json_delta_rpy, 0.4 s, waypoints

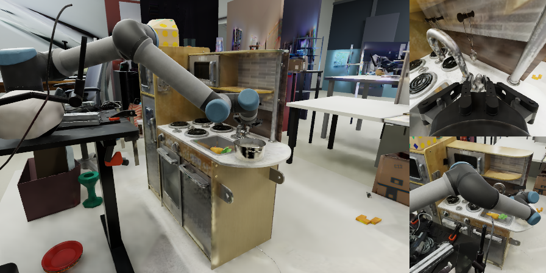R 863 -251 152, 53 65 -55, 70 -70 -14, 28. Camera 150 -1117 437, 46 84 -30, 87 -48 0

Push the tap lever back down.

{"arm": {"position": {"x": 0.9, "y": -1.4, "z": 5.0}, "rotation": {"roll": -0.3, "pitch": -0.4, "yaw": 0.0}}}
